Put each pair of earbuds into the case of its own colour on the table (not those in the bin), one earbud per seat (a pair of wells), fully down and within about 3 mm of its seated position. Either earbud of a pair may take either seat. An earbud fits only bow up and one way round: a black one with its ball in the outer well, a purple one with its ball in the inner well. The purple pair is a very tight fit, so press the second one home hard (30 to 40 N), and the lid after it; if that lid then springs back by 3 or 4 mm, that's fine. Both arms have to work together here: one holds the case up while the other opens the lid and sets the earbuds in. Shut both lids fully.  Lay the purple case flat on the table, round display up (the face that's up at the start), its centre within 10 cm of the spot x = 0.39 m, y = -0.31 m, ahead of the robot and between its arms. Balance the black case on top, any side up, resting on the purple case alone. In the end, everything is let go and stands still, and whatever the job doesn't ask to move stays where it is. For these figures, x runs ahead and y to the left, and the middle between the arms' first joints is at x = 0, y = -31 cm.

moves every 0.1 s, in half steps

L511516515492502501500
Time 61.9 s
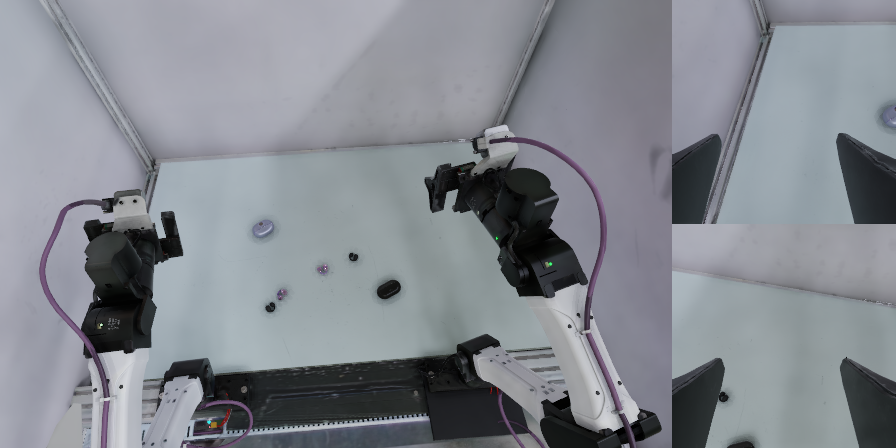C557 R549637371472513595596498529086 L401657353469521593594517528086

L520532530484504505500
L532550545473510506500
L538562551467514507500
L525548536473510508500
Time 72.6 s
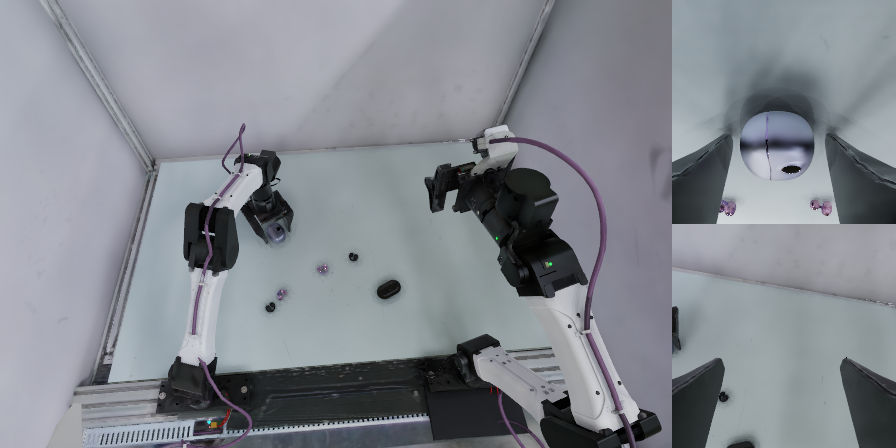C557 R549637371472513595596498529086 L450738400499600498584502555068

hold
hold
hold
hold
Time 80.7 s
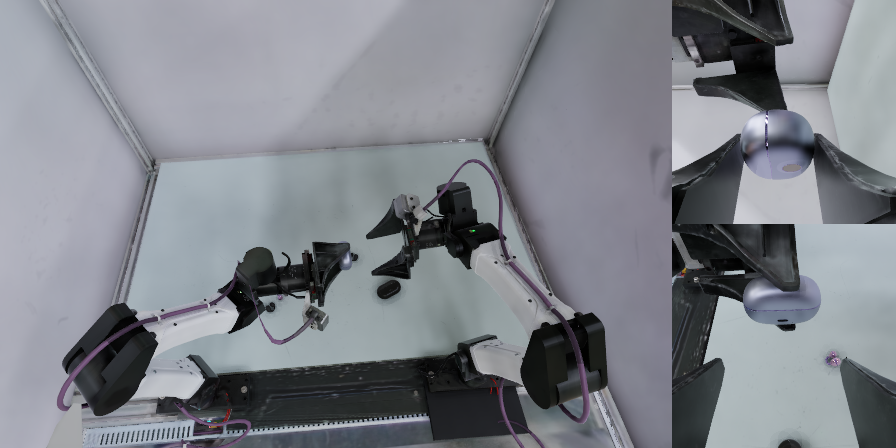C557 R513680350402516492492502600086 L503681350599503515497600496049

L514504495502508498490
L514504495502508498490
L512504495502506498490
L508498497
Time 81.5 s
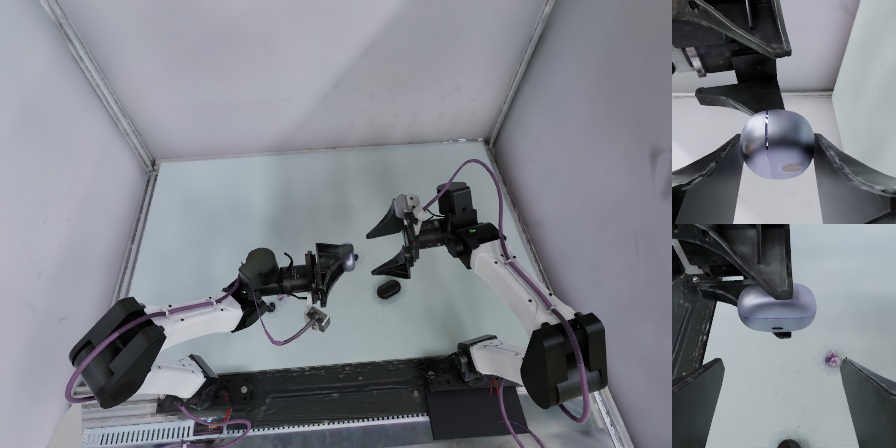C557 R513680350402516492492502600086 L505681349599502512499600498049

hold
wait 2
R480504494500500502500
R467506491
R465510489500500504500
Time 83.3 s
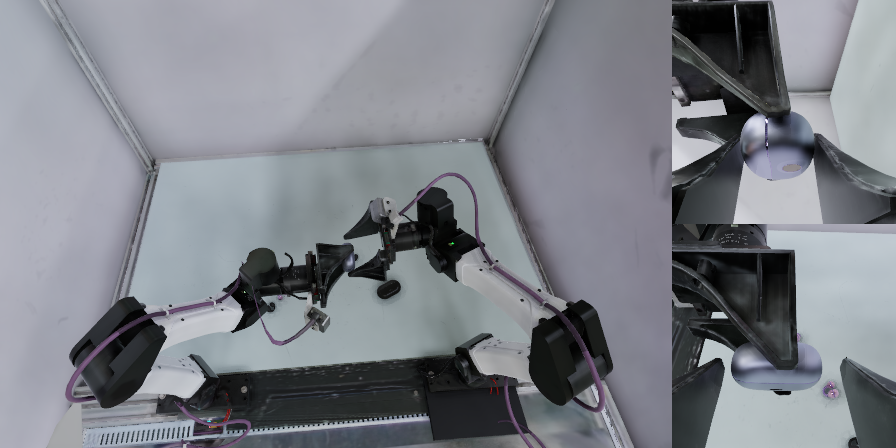C557 R501679349401513491491497600086 L505682349599502512498600498049

R500524494494502498500
R501524492494502498500
R501526492492502497500
R501520492494502498500
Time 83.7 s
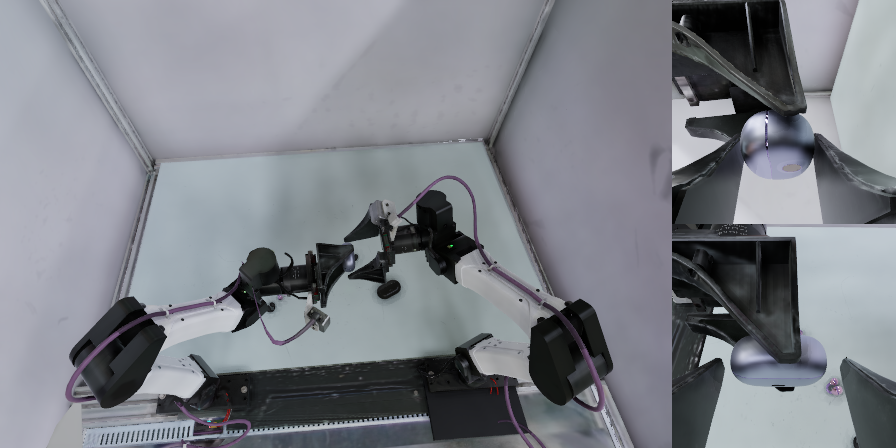C557 R501681349401514492492500600086 L505682349599502512498600498049

R500508496
hold
hold
hold
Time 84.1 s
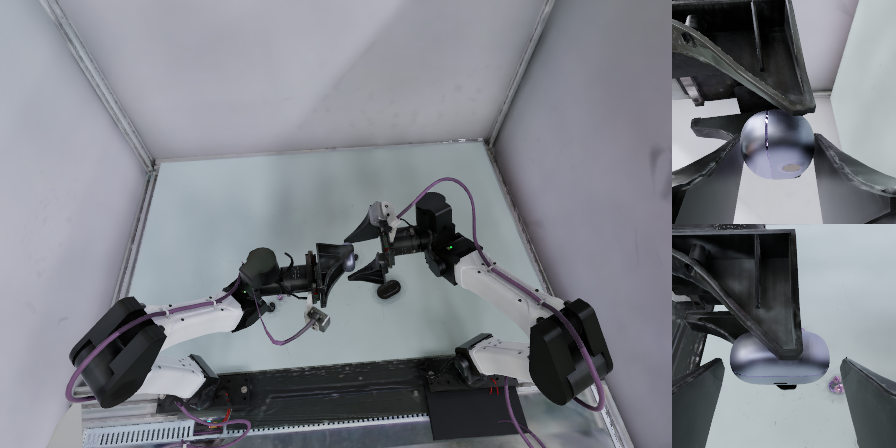C557 R501682349401514492492501600086 L505682349599502512498600498049

hold
R500498498500498500460
R500498498500498500460
R500500498500498500460
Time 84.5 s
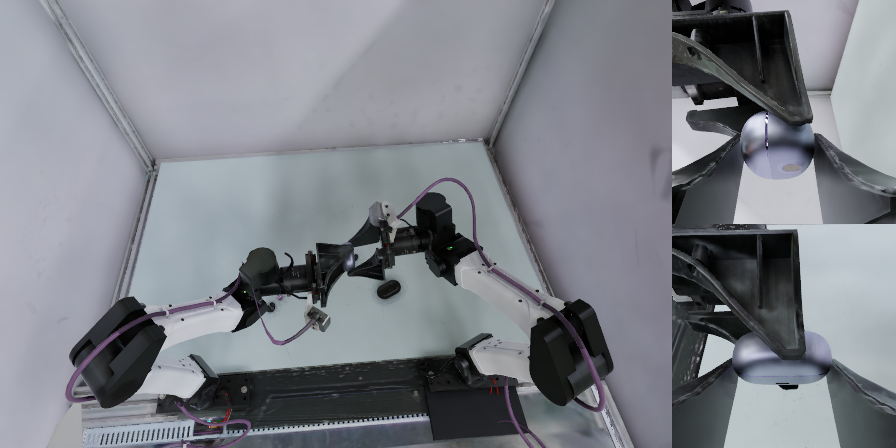C557 R501682348401514492492500600064 L505681349599502512498600498049

R502500500500500500460
R500500500500500500460
R500500500500500500460
hold
hold
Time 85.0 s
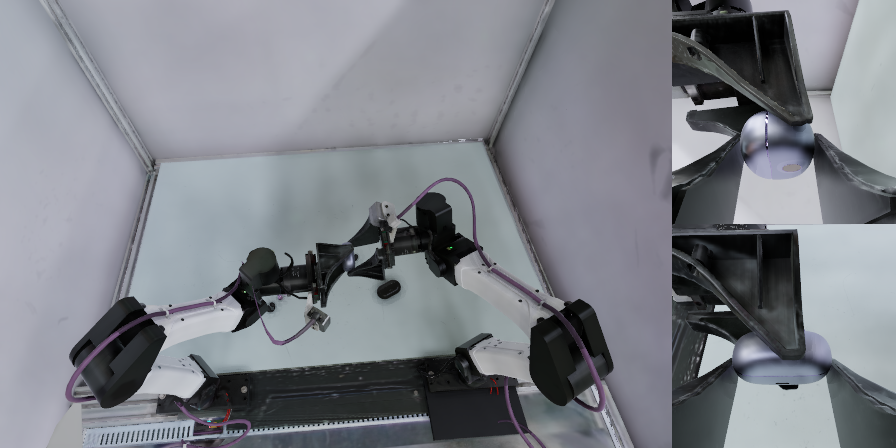C557 R501682348401514492492500600064 L505681349599502512498600498049

L500500500500500500519
L500500500498500500519
L500500500500500500518
hold
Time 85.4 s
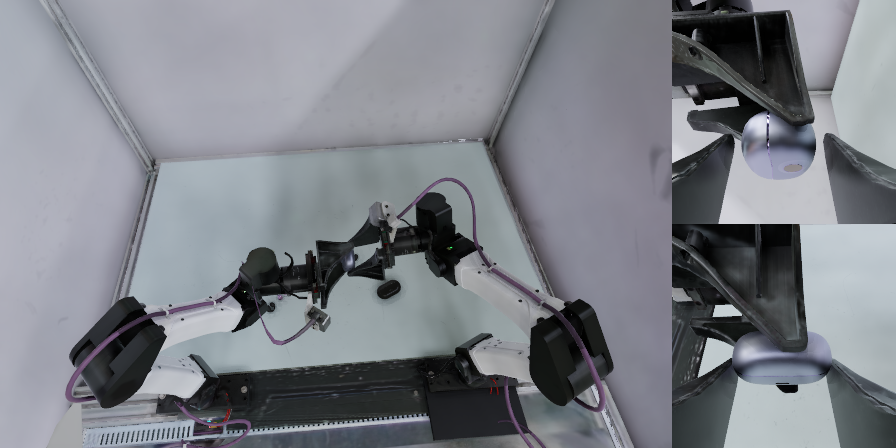C557 R501682348401514492492500600064 L505681349599502512498600498066

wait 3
L482500497
L464498493
L448500492500502502500
L437502487
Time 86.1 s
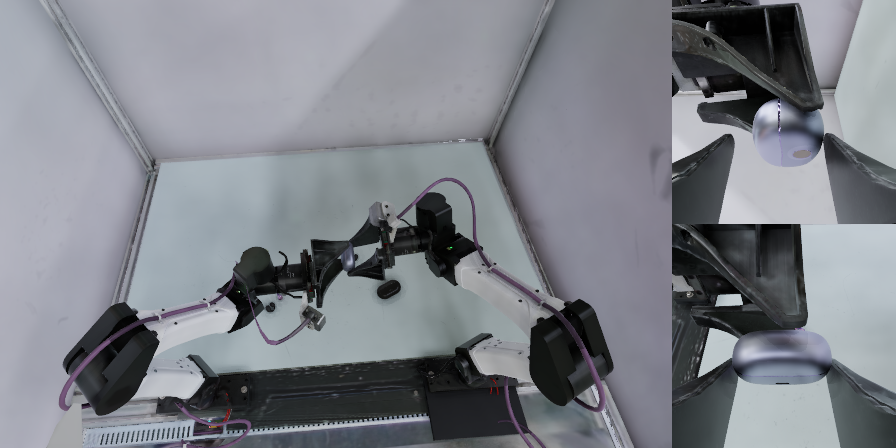C557 R501682348401514492492500600064 L501679349599501513499600499066

L435516485
L439526481500506504500
L455544480498508504500
L469556481498508504500
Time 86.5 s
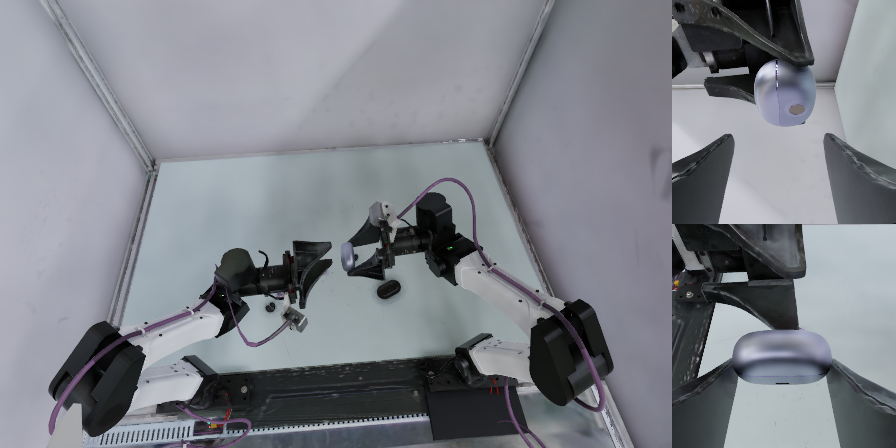C557 R501682348401514492492500600064 L493681348599501512499600499066

L483546485498508504500
L501534490
L510520495
L514518495
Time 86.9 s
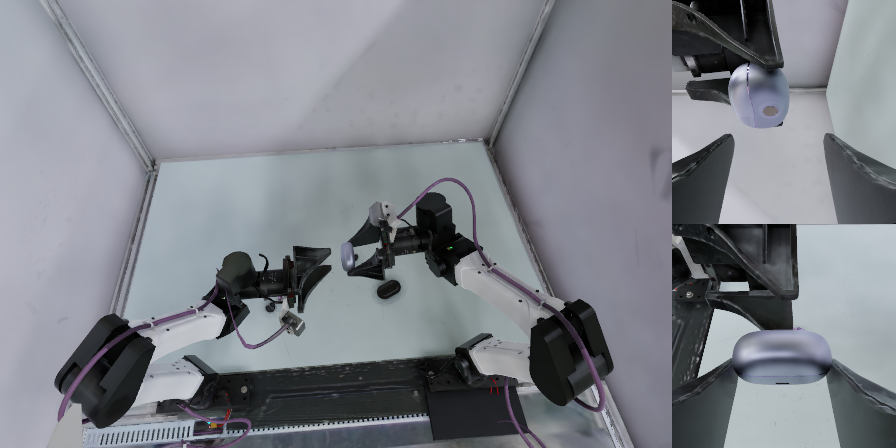C557 R501682348401514492492500600064 L493685347600502509498600498066

L516516497
L510508499
L508504503
L510500505
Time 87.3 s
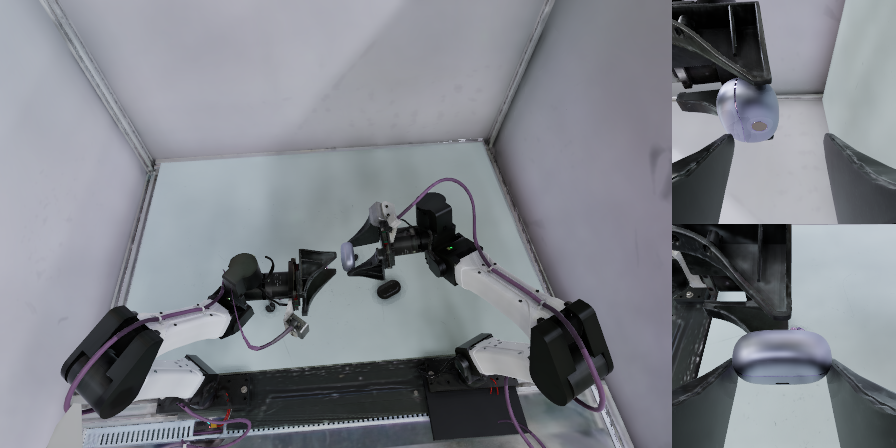C557 R501682348401514492492500600064 L496687346600503508497600498066

L514500505
L513498507
L507494509504496498500
L501492508504496496500
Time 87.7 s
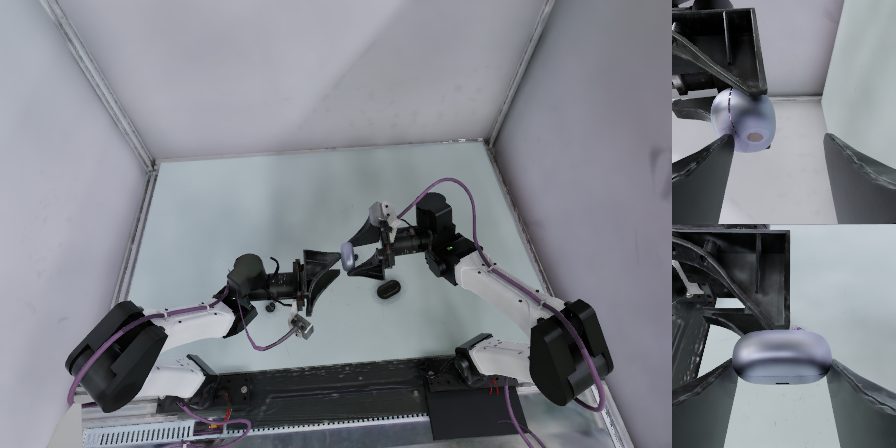C557 R501682348401514492492500600064 L498688346600503508497600498066

L498494506504496498500
L498496506
L498496504
L498496504
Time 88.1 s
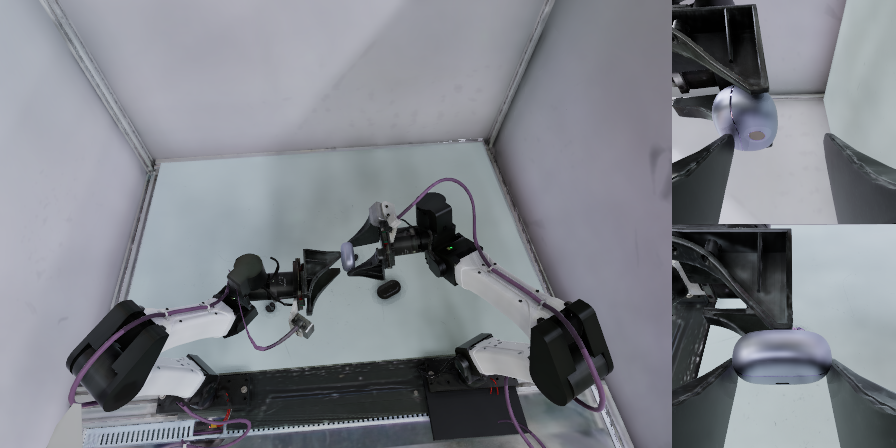C557 R501682348401514492492500600064 L498687347600503509497600498066

L498496502
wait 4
L500498500
L502498500
L504498500500502500500
L506496500
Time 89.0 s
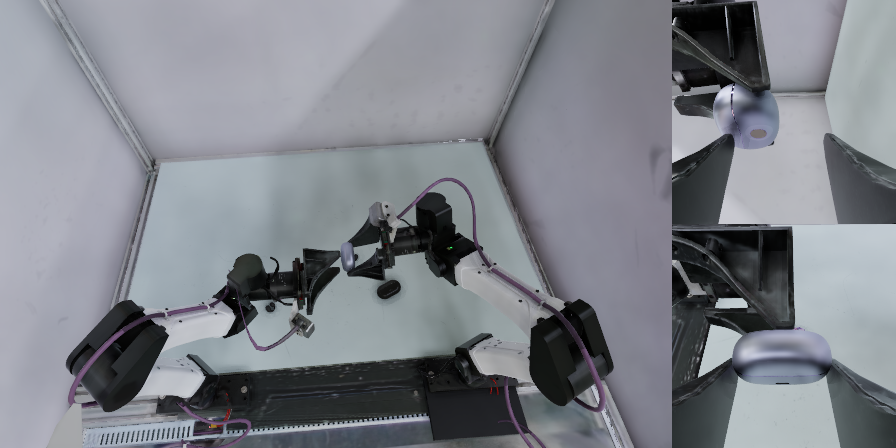C557 R501682348401514492492500600064 L498687347600503509498600499066

L508498501
L510500501
L512504499
L514506501
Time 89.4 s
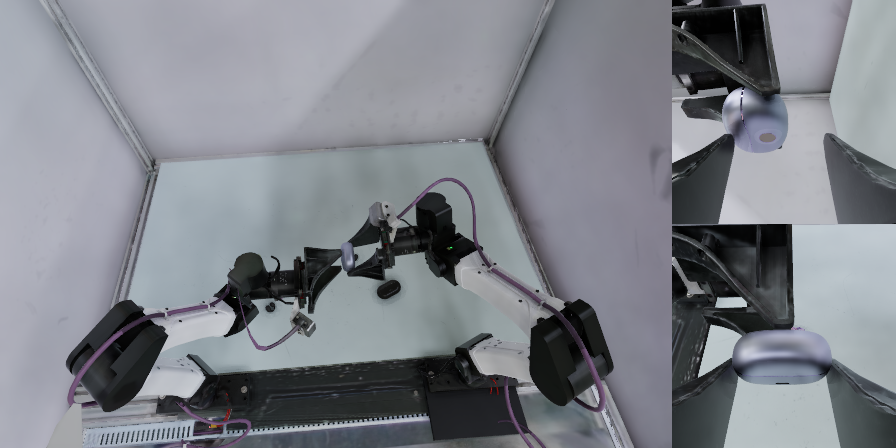C557 R501682348401514492492500600064 L499685347600501509498600501066

L514510503
L514514505496500504500
L512516505496500504500
L508516503494500505500
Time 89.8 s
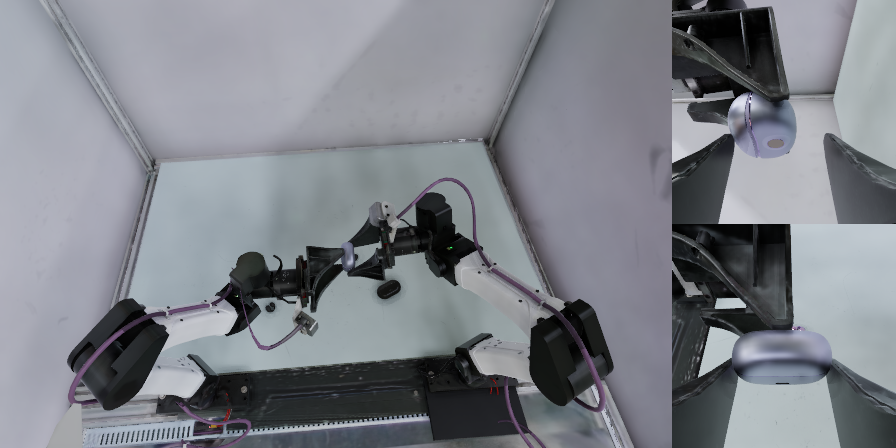C557 R501682348401514492492501600064 L500684347600501509499600502066

L506520502494500505500
L506520502494500505500
L504522500494500505500
L504520500494500505500
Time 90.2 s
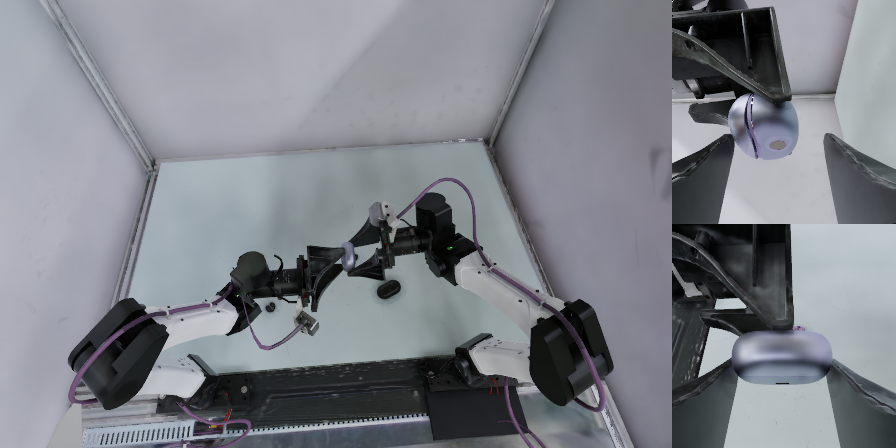C557 R501682348401514492493501600064 L500684347600501509499600502066

L504522500494500505500
R500496500 L502520500492502505500
R500496500 L502520500492502505500
R500492500 L500518500494500503500
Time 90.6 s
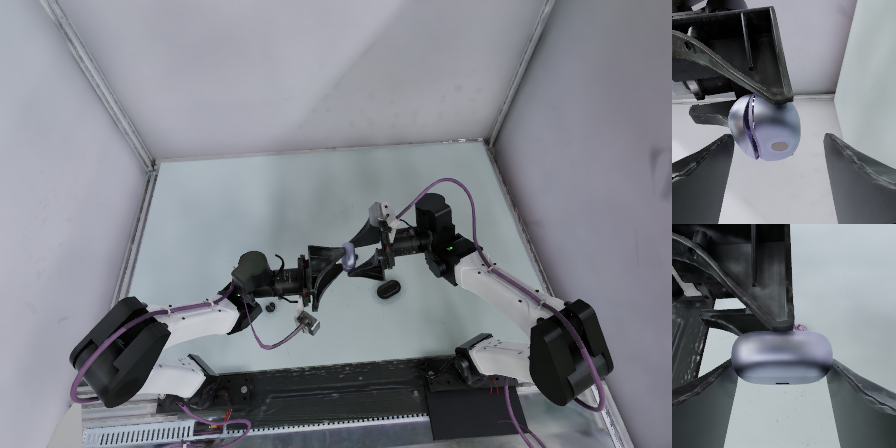C557 R501683349401515493493502600064 L501684348600501509499600502067

R500492498 L500518498494500503500
R500492498 L498518498494500503500
R498492498 L498516498494500503500
R498492498 L498514498494500503500
R498492498 L498514498494500503500
R498492498 L498512498494500503500
R498492498 L498512498494500503500
R498492498 L498512498
R498492500 L498512498
R498492498 L498512498
R498492498 L498512498
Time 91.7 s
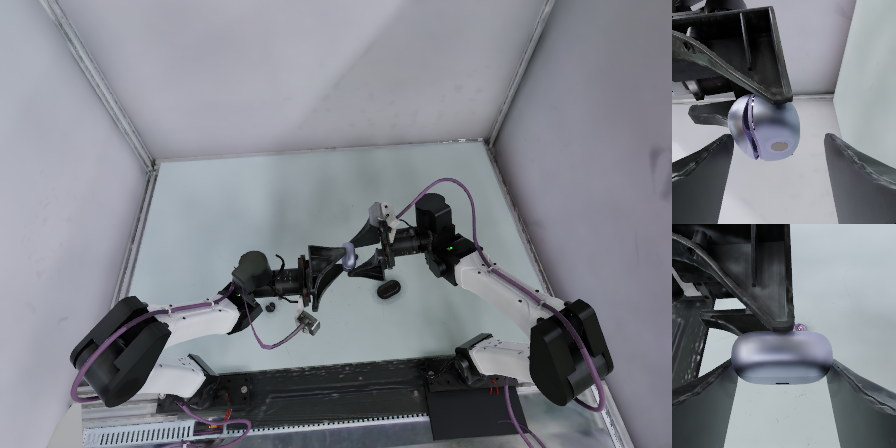C557 R501683349401515493493502600064 L501685348600501509499600502067

R500492500 L498512498
R500492500 L498512498
R498492500 L500510500
R498492500 L500510500
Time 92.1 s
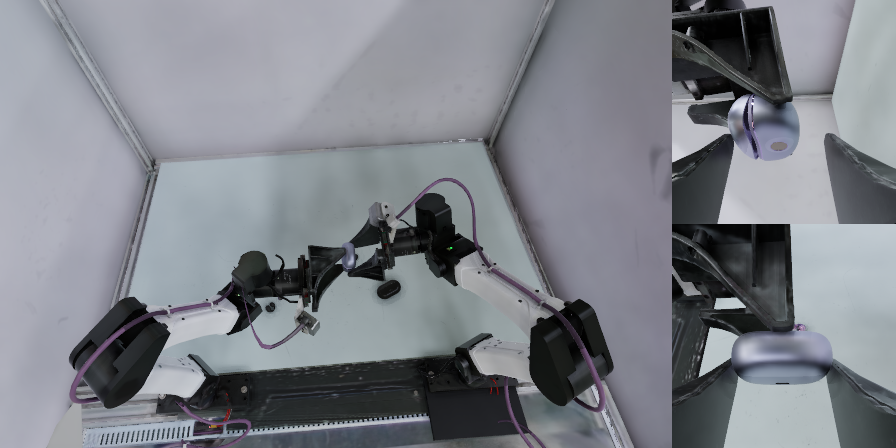C557 R501683349401515493493502600064 L501685348600502509498600501067

R500494500 L500510500
R500492500 L500510500
R498494500 L500510500
R498494500 L500510500
R498494500 L500510500
R498494500 L500510500
R498494500 L500510500
R498494500 L502508500
R498494500 L506508500
R498494500 L510506501
R498494500 L512506501
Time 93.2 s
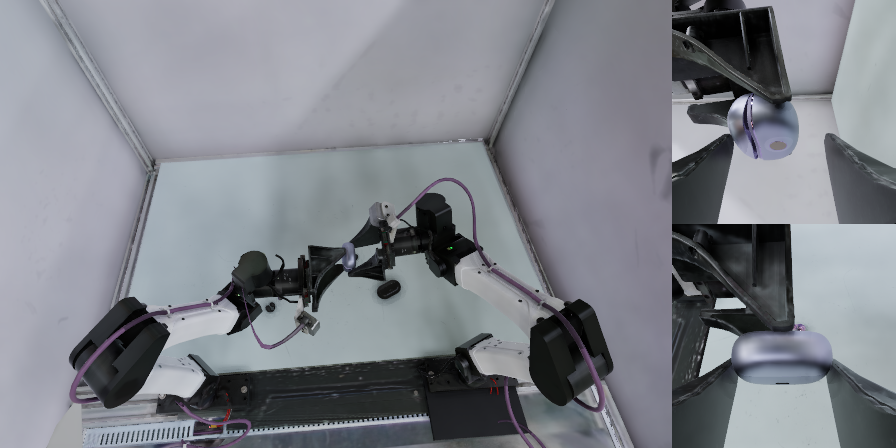C557 R501683349401515493493502600064 L501685348600502509498600501068

R498494500 L516504501
R498494500 L518504501
R498494498 L520502502
R498494498 L522502500
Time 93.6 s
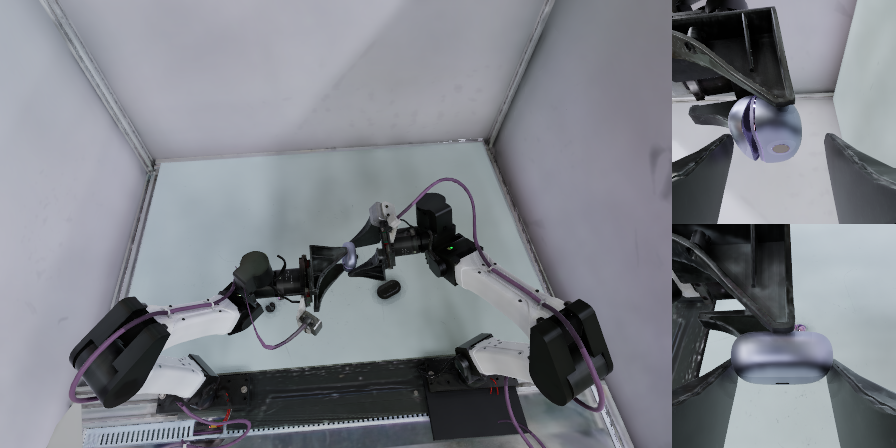C557 R501683348401515493493502600064 L502684348600501510499600502068

R498496500 L524502500
R498496500 L522504502
R498496502 L522508502
L520508504
